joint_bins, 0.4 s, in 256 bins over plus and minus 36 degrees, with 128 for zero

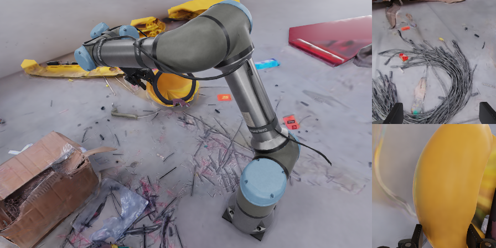R joints -91 -124 -74 -93 71 73, 610 -610 122, -35 -35 -87, -86 -26 45, 53. L joints -46 -53 -109 -85 71 41, 378 433 435, 52 0 -86, -2 -100 -2, 87. Camera -16 7 795, 39 -56 -73, -83 -56 -1

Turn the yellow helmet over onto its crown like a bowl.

130 112 143 109 123 140 44 128 128 128 128 128 128 254
